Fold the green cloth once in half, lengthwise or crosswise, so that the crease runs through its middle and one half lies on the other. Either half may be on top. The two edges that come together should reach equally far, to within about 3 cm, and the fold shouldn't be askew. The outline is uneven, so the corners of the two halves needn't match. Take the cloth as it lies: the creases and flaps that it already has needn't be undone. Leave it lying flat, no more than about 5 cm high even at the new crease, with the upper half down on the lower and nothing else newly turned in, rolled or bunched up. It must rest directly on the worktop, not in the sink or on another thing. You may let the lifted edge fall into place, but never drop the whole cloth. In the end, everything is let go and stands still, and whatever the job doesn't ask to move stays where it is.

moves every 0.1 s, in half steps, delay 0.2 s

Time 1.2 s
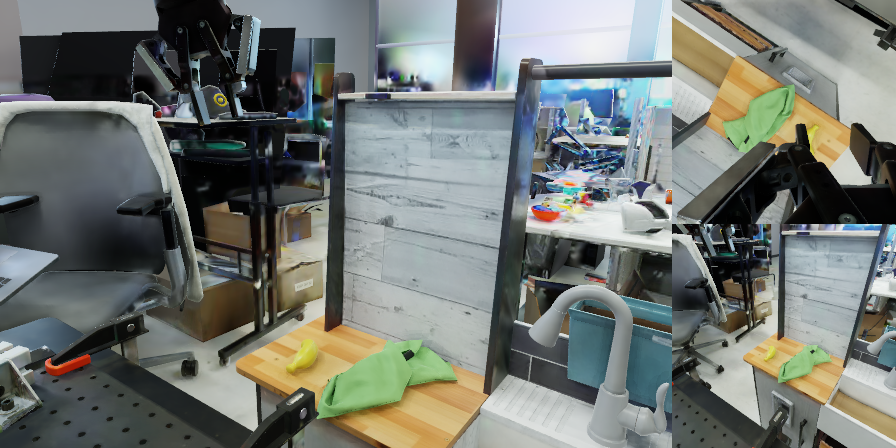C515 R472511391521598498403521511034e416395294

R535568518500476500500
R535570520500474500500
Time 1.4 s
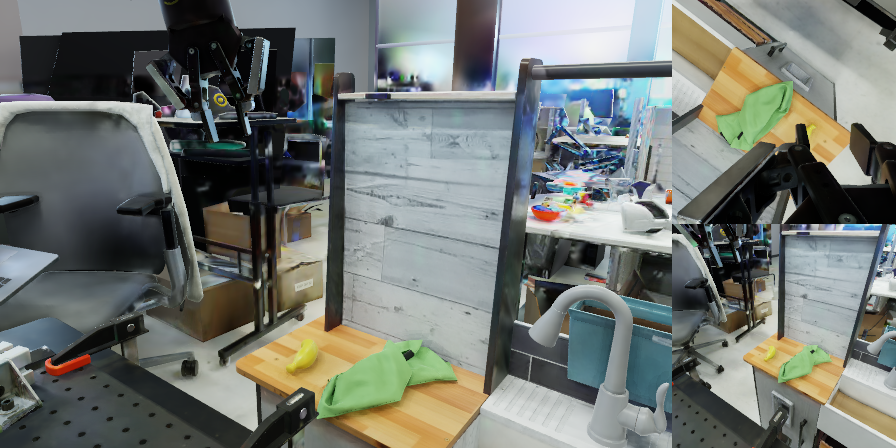C515 R474517392520598499402520505034e419395297

R538580523500470502500
R533562518500478502500
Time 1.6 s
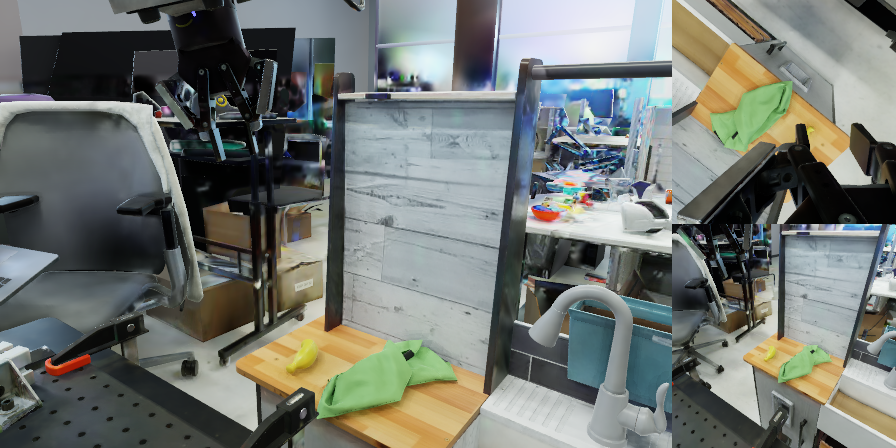C515 R476522393520598500402520500034e422396301

R536568522500476502500
R538570525500474500500
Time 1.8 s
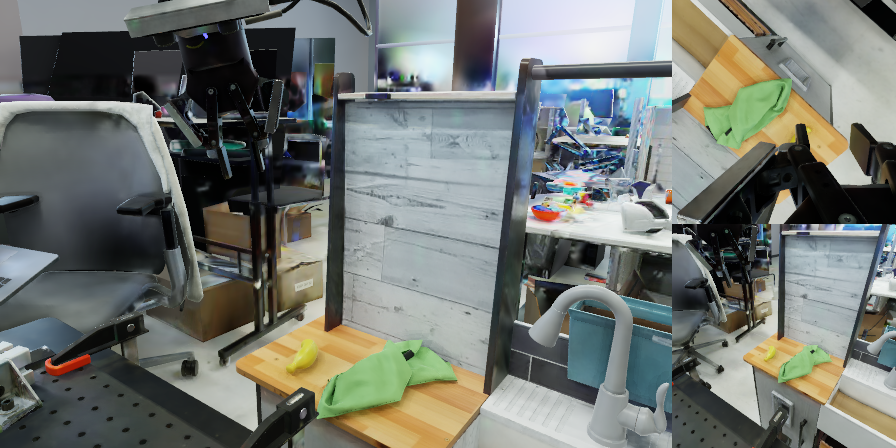C515 R478528394519598501402519494034e425397305

R542580531500470500500
R536562526500478500500
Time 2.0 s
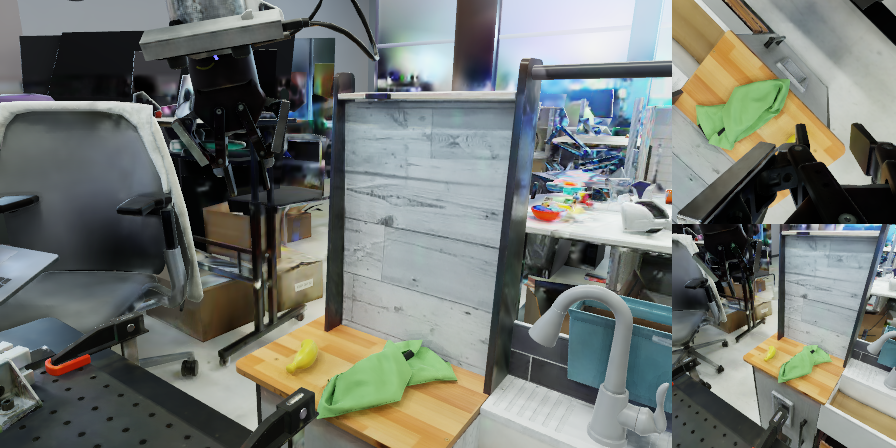C515 R479533394518598501402518489034e429398309

R538568527500476502500
R540572531500474502500
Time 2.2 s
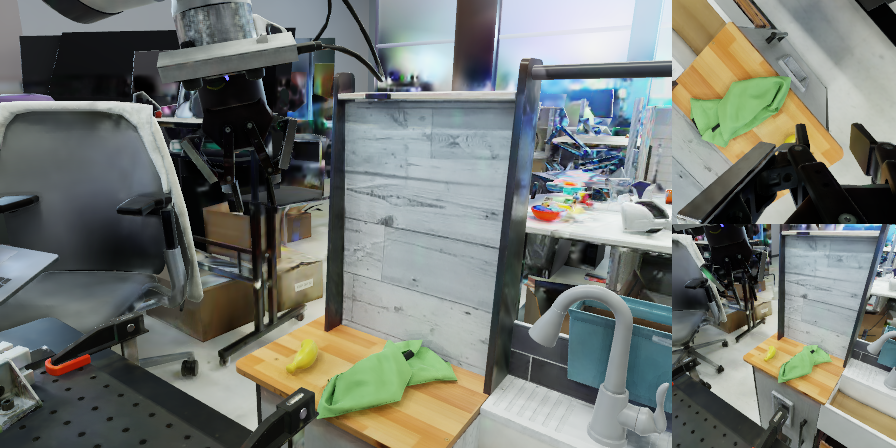C515 R481538395517598502403517483034e432400313

R544580533500470502500
R538564527500476502500
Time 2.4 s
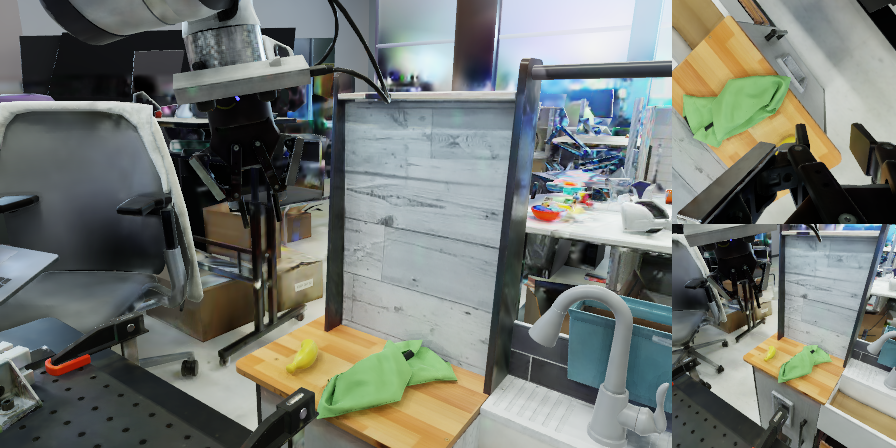C515 R482543396516599502404516478034e436402317

R538570527500476502500
R540574531500474500500
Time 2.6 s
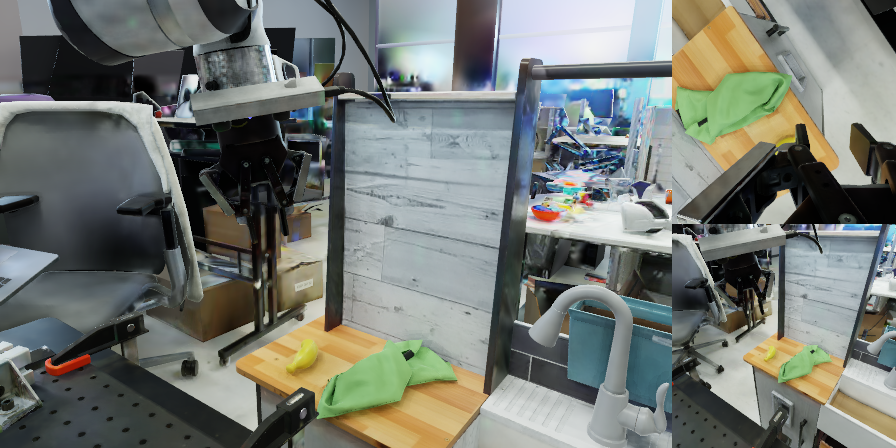C515 R484549397515599503405515472034e440404320

R544582533502470500500
R538566529502478500500
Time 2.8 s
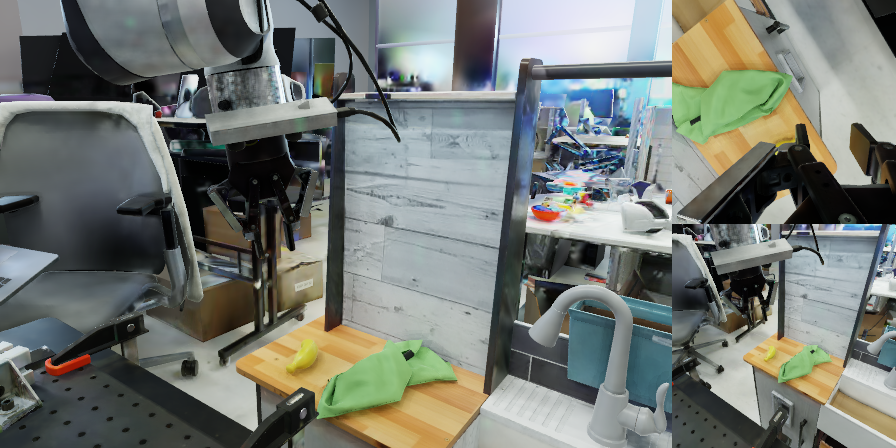C515 R486554398514599503407514467034e443407324

R538570529502476502500
R540574529502474502500
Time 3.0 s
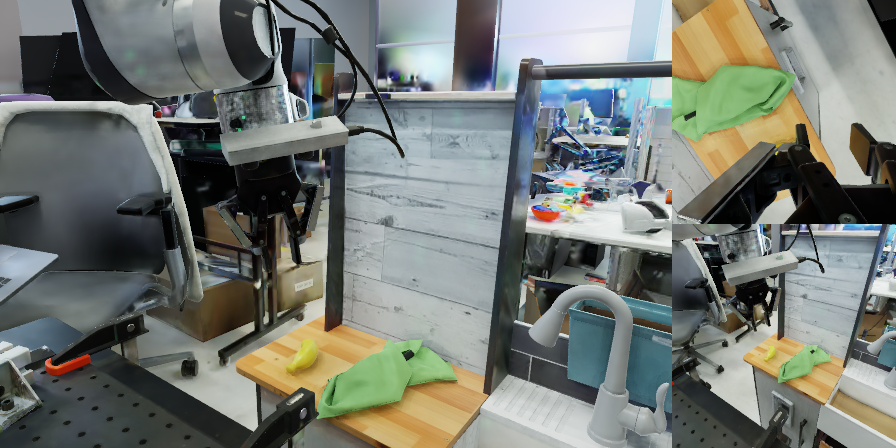C515 R488559400513599504409514461034e447410327

R544584533502470502500
R536566528502476502500
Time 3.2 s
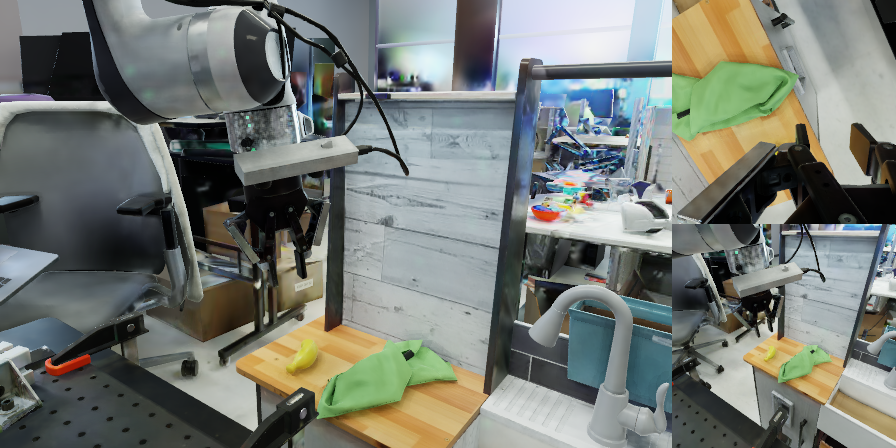C515 R490564401512599504411513457034e451414330

R536572530502476502500
R538576533502474502500
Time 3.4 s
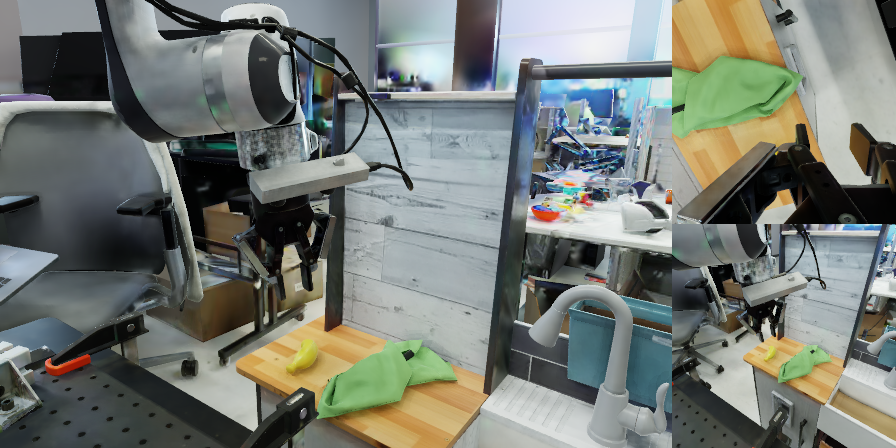C515 R492570402511599504414512451034e454418333

R541584537502470502500
R532566532502476502500
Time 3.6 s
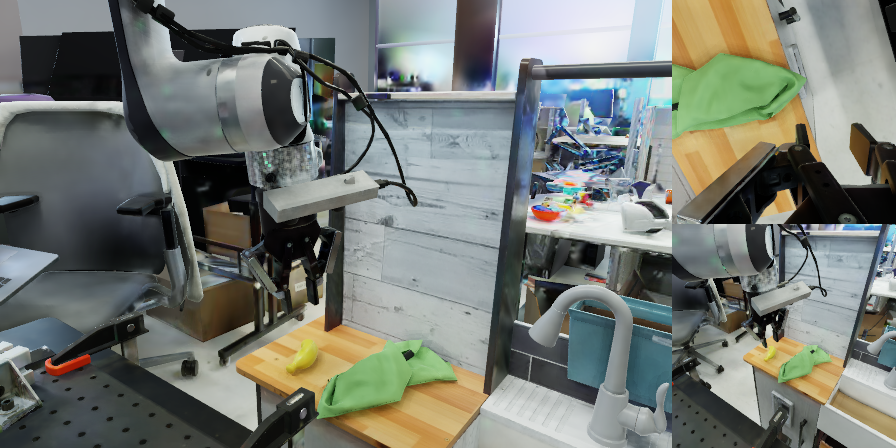C515 R493575403510599504416511447034e458422336

R532568532504478502500
R530562532504478502500
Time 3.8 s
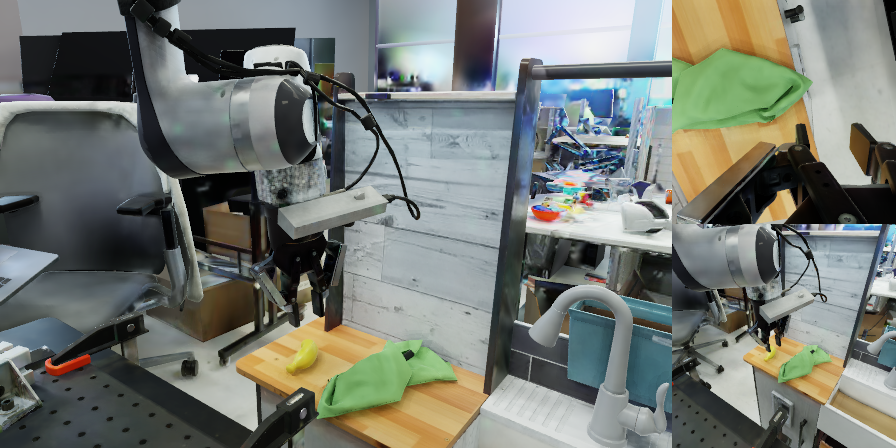C515 R496581404509599504419510441034e461426338

R530558532504478502500
R526548530504482502500
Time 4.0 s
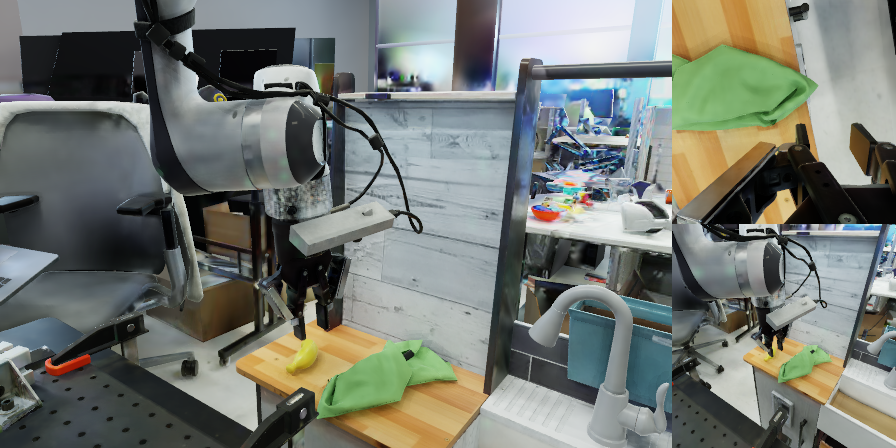C515 R497586405508600504422509438034e464431339

R524542526504484502500
R522536525504486502500
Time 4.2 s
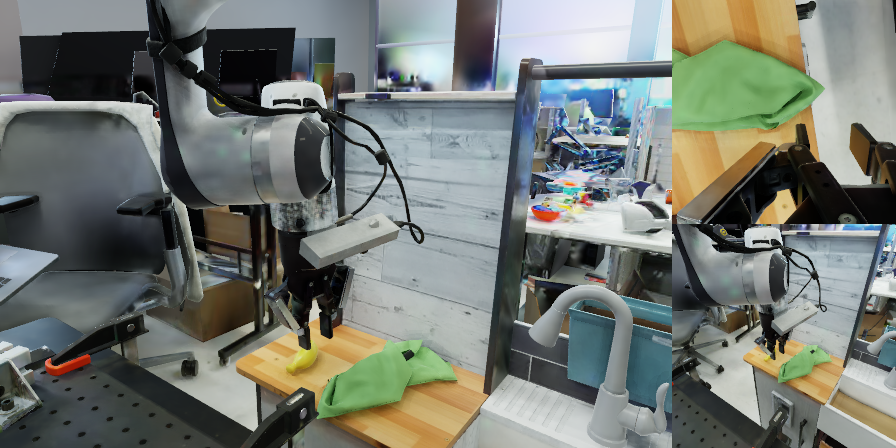C515 R498590406508600504425508434034e466435341

R520530523504486500500
R517524521504488500500
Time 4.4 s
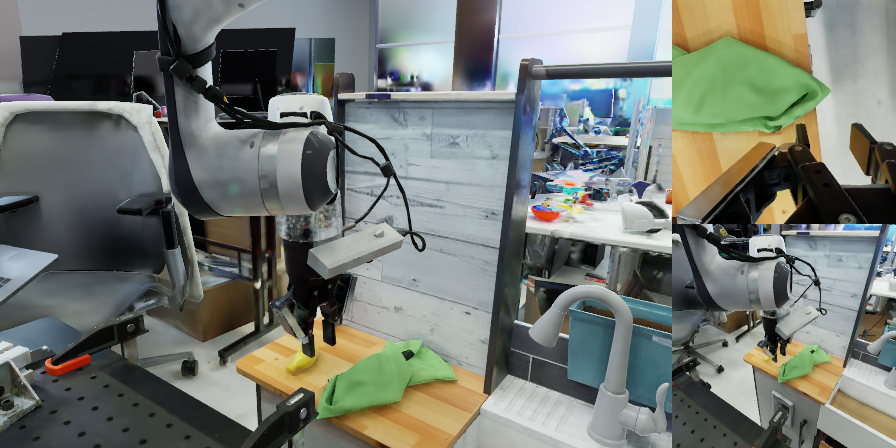C515 R499593407507600504427508432034e468438341

R517522519504490500500
R513514517504492500500
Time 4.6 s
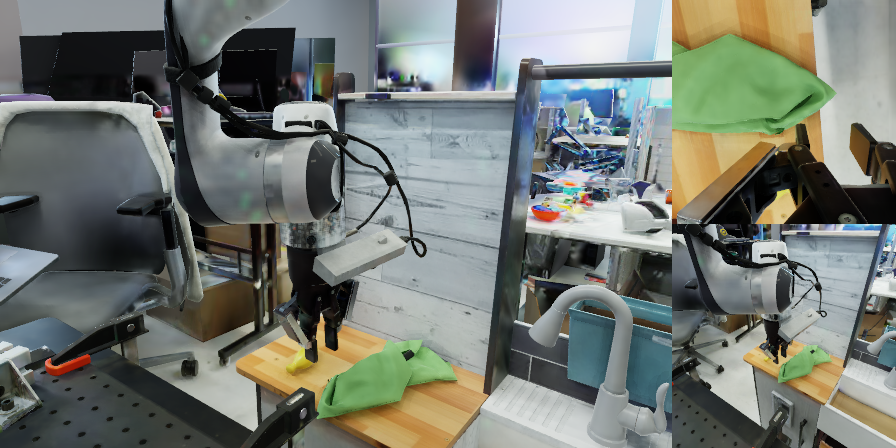C515 R500595407506600505429508430034e469440342

R513514515504492500500
R513514515504490500500
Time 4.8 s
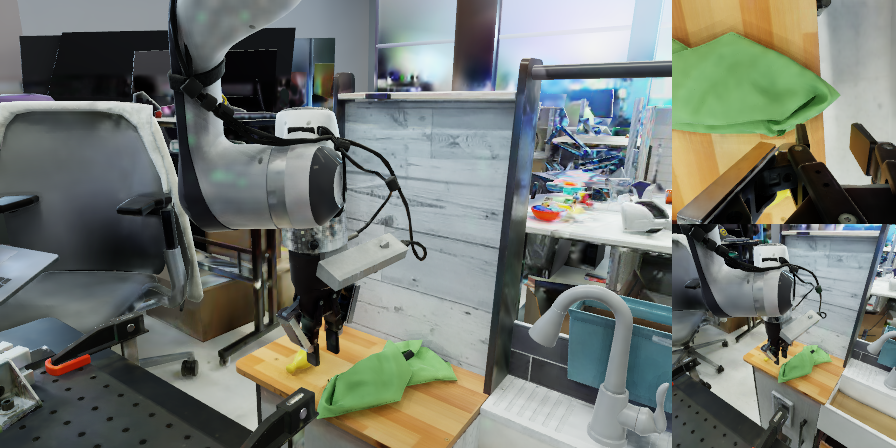C515 R501597408506600505430508429034e470442342

R515514515504490500500
R513512513504492500500
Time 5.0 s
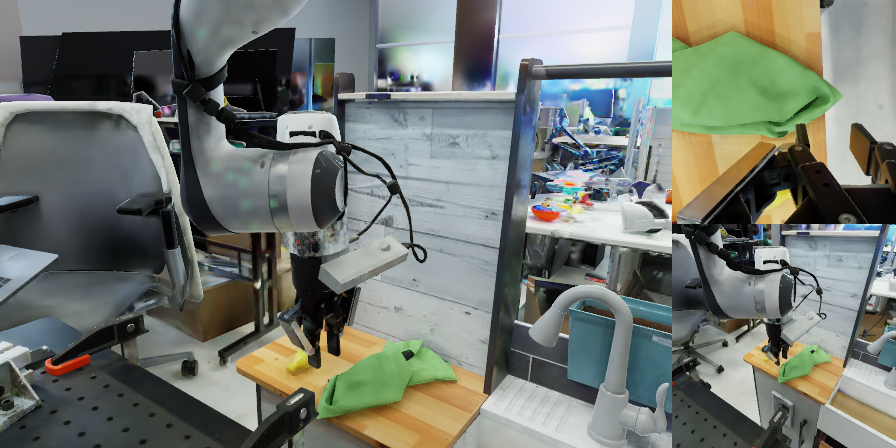C515 R501598408506600505430508429034e470443342

R511508513504494500500
R509502511
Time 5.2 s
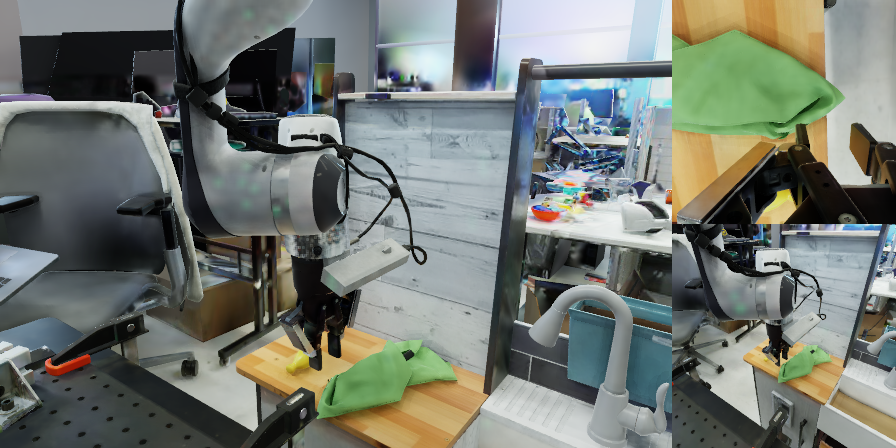C515 R502599408506600505431508428034e471444343

R509500511
R509498511
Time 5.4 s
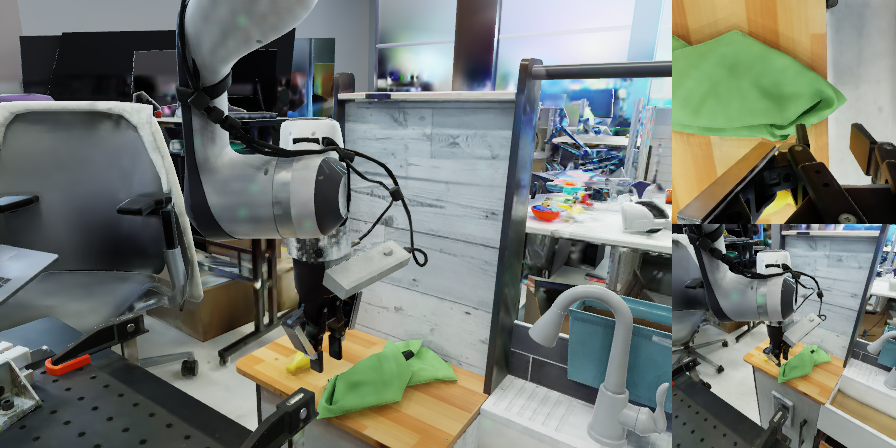C515 R502599408506600505432508427034e471444343

R509498511
R507500510
